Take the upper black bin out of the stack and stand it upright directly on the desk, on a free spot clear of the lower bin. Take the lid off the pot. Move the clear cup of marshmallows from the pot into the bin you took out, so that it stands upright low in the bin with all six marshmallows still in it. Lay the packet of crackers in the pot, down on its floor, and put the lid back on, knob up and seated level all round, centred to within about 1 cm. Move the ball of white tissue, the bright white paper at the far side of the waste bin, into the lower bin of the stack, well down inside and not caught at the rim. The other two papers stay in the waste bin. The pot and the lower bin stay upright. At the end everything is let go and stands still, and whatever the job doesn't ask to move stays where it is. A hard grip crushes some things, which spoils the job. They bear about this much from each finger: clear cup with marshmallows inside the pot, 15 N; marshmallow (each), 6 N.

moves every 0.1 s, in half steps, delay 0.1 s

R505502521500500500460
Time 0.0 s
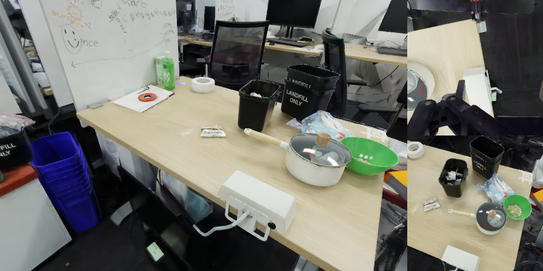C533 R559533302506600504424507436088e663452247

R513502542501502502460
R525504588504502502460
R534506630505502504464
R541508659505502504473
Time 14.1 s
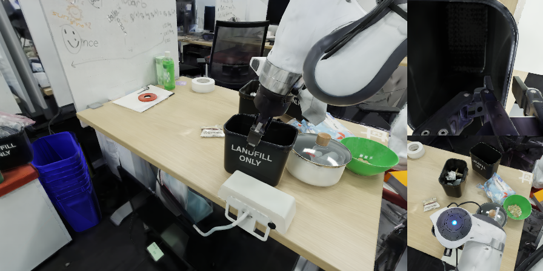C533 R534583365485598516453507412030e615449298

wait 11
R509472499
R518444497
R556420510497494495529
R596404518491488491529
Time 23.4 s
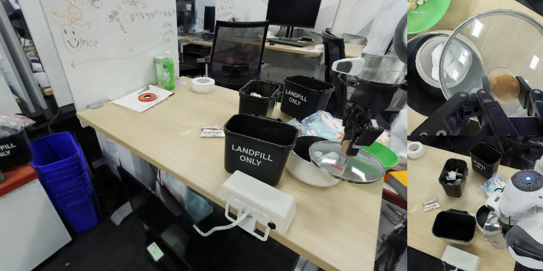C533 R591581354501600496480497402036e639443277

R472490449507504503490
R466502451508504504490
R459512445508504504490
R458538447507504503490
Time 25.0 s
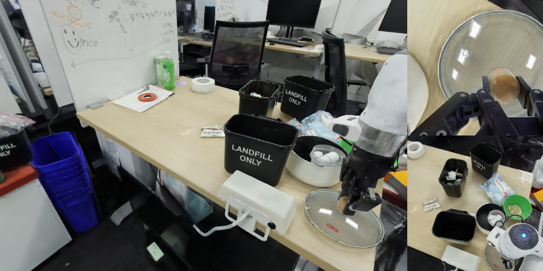C533 R587606335502600498478498402036e625445290

R475502517
R479504515
R485504510
R492504503
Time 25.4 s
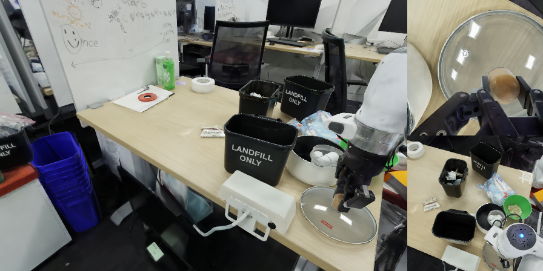C533 R584606338501600500478500402036e625445291

hold
hold
hold
hold
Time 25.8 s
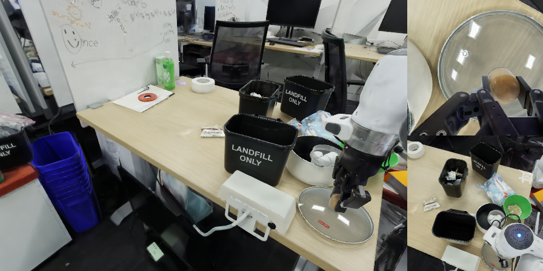C533 R583606338501600500478500402036e624446293

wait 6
R503506500
R503516500
R503516500
R503516498
R505514497498500501523
R504512499498500501523
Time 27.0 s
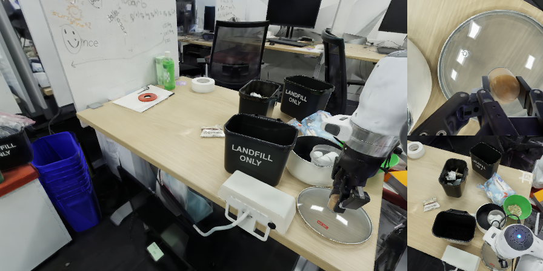C533 R583607338501600500478500402036e623446293

R504510499500500500523
R506510498498500501517
R507510495497500500508
R507510495
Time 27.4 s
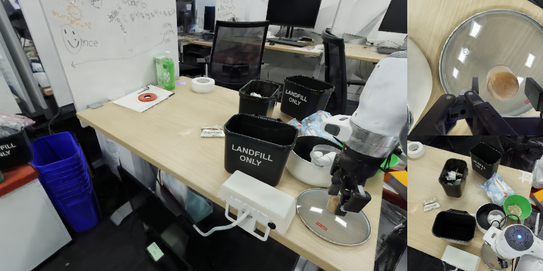C533 R583608338500600500478500403060e623446294

R506508498
R503504500
hold
hold
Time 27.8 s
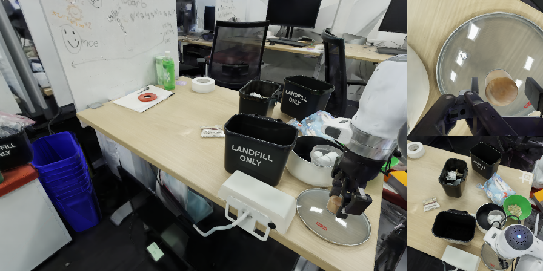C533 R584609337500600499478500402060e622447295

hold
hold
hold
hold
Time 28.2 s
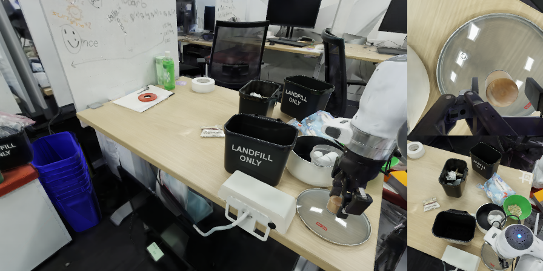C533 R584609337500600499478500402060e622447295

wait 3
R502474499
R507448495
R511412516500500500462
R518382536499498498462
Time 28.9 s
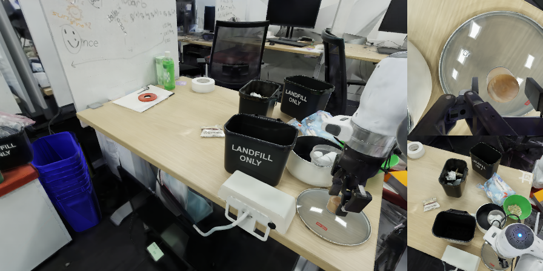C533 R583605338500600500478500402057e625446291

R525388585490490500465
R531404627483480500475
R538432656477476502484
R541458671473476499493
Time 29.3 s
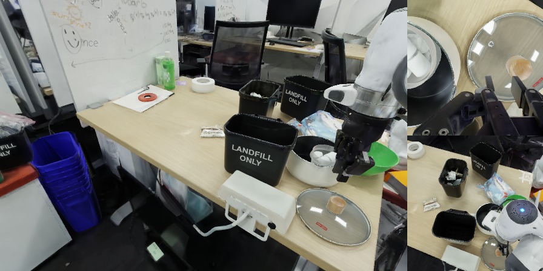C533 R587589354499600496486496401021e632444286

R540478672472476498500
R534492671471476496500
R528508656469476497500
R524518642469476497500
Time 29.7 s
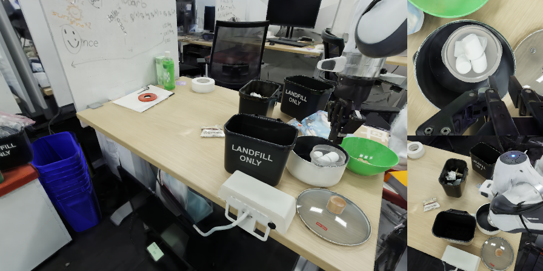C533 R593583378499599486498486401021e629447298

R518548607476484497500
R514574576482490495500
R509580538488496496500
R506572513489498495500
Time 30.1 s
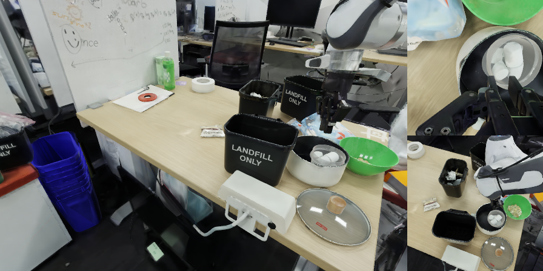C533 R595590391500598478505478403021e624453313

R503546505495498496500
R503522508
R501508509
R500502507
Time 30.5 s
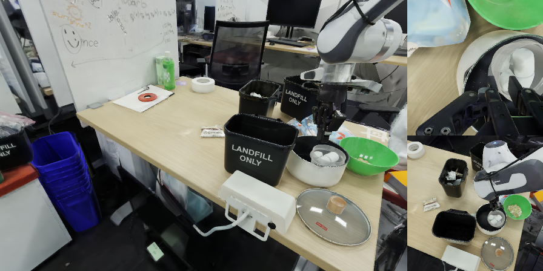C533 R595595391501597476505476403021e622456318

R502504506
R502504503
R502504503
R502504503
R502504503
R502504503
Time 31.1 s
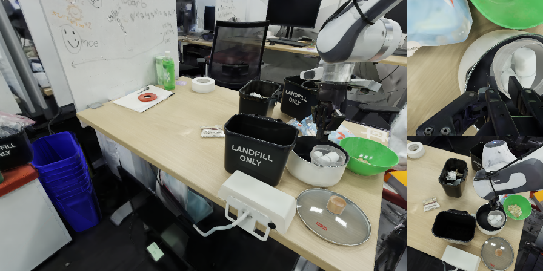C533 R595595392501597476505476403021e622456318

R501504502
hold
hold
hold
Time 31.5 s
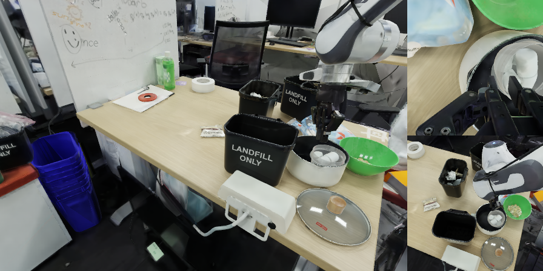C533 R595596392501597476505476403021e622457319

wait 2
R503510498500498500500
R505524494500496500500
R506536491
R505546487
R504548485
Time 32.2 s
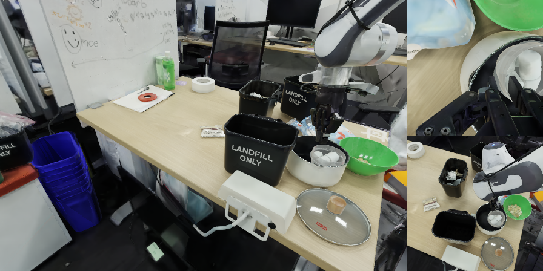C533 R596599392502597476505476403021e621458320

R502544482
R500530483
R499516484
R498506487
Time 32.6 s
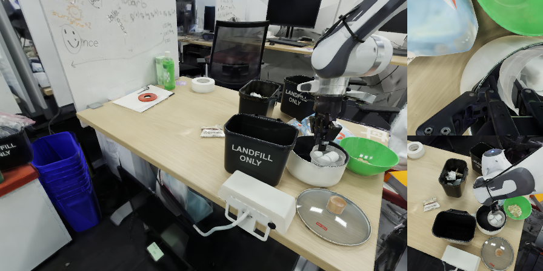C533 R596605391503597476505476403021e620460323

R498500487
R498500487
R498500487
R498498487
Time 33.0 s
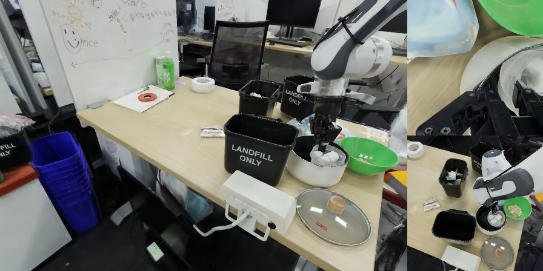C533 R596605391503597476506476403021e619460323

R498496490
R498494494
R499492496
R502492499
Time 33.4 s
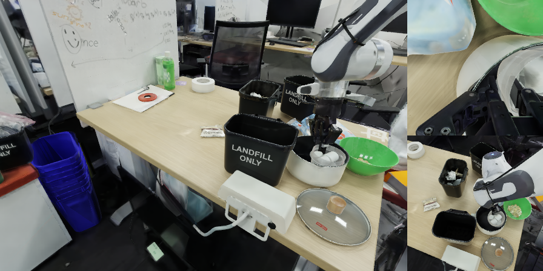C533 R596606390502597476507476403021e620460323

R502494499
hold
hold
hold
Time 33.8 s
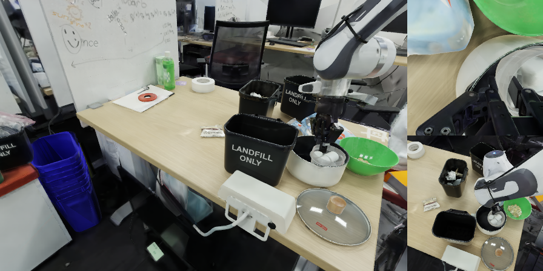C533 R596605390501597476507476403021e620459322

hold
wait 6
R501502502499500498486
R501502502499500498486
R501502502499500498489
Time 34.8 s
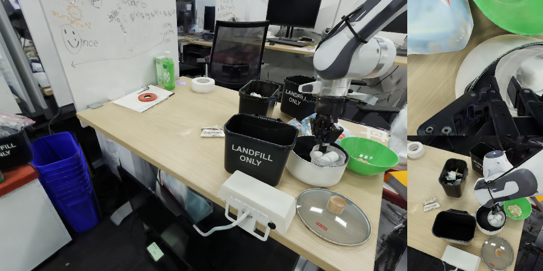C533 R596605389501597476507476403009e620459322

hold
hold
hold
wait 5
R498500501494500499500
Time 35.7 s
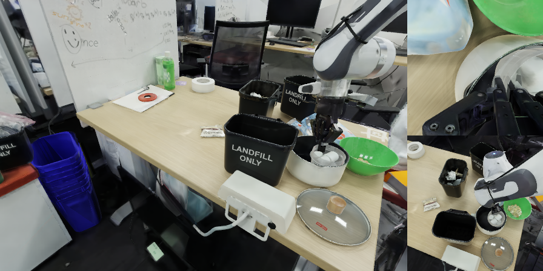C533 R596605389502597476507476403006e620460323

R498500501489500498500
R497500500481500497500
R497500500474500498500
R497500502472500498500
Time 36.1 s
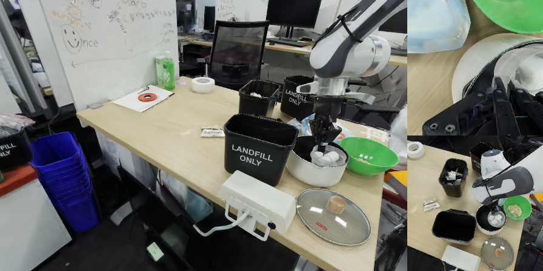C533 R596604388503595468507468406007e619462325

R499502506472502498500
R497504507476502500500
R495504506480502502500
R493504505487500502500
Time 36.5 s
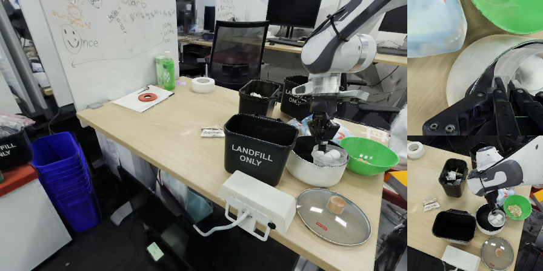C533 R596604388505590456506456410007e618466329

R491502504492500503500
R490496502496500505500
R488490501
R487484502
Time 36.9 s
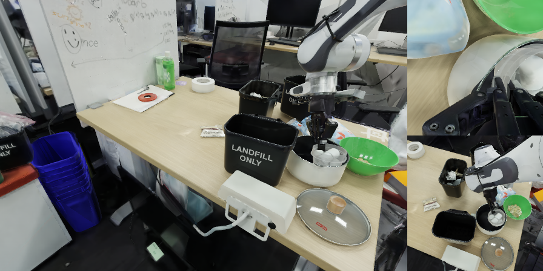C533 R596604389506589454506454412007e618468331

R486478500
R486474500
R486472498
R488476496
